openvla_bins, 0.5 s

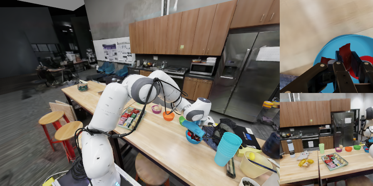R 414 342 742, 6 89 46, -53 -36 77, 20. Camera 701, -5 -90 -44

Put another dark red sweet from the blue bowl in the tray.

126 92 110 127 128 128 0
